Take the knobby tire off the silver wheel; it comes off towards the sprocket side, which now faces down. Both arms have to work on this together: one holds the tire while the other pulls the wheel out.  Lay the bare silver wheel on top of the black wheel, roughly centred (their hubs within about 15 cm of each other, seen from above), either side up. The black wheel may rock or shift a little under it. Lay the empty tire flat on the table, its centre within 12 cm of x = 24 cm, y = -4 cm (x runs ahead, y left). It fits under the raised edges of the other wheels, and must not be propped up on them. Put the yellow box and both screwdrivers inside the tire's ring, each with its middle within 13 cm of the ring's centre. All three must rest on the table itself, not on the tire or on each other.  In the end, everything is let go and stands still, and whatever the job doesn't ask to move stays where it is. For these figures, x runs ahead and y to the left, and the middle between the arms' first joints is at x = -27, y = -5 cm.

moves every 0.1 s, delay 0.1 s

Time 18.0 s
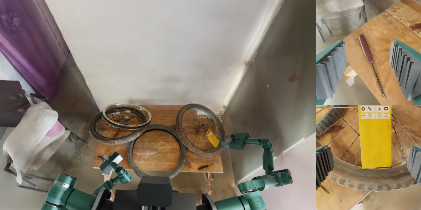C557 R628854399436570532561521576080e659783308 L400852357443571542559500581044e395813278

R477524518 L496544511499474499500
R488515507 L490540512499486500500
R496502502 L484535512e486501515
L479532509e478502510
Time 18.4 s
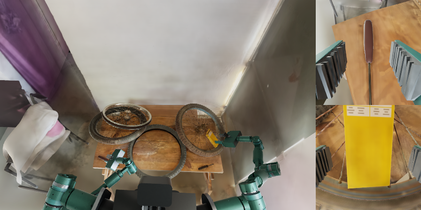C557 R622861403437571531561521577080e651784317 L396871362436572527539501592044e402813287

L477528508
L486514505
L496503501
hold
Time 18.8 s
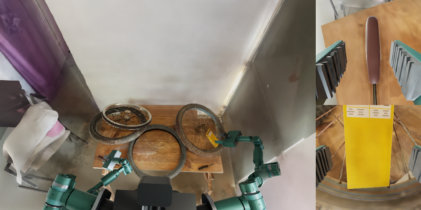C557 R622861403437571531561520577080e650784317 L390878364436572527539501592044e397813290

hold
R494507503 L499505503500500500494
R487513505501500501500 L496510506500500500495
R485513505 L496511505500500500495
R487513505 L496510504
